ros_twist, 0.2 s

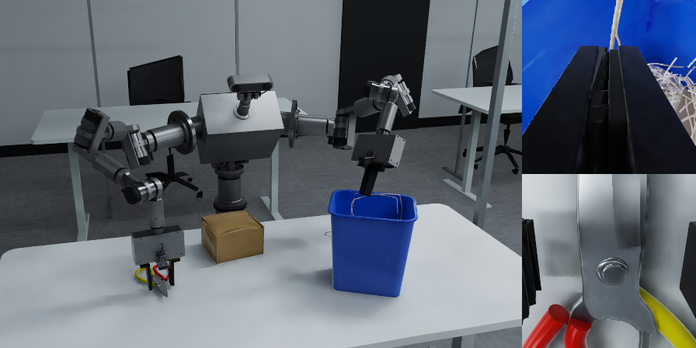R 759 -380 23, 1 0 -100, 12 -99 1, 54. L 882 197 292, 36 -42 -83, -91 -35 -22, 1. Base. Camera 2186 -496 870, -90 27 -34, 28 96 0

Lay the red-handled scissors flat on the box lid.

right_twist: {linear: {x: -0.004, y: -0.003, z: -0.035}, angular: {x: -0.01, y: 0.02, z: 0.01}}
right_gripper: {position: 0.014}
left_twist: {linear: {x: 0.012, y: -0.006, z: -0.227}, angular: {x: 0.11, y: 0.27, z: -0.03}}
left_gripper: {position: 0.000}
cmd_vel: {linear: {x: 0.000, y: 0.000}, angular: {z: 0.00}}
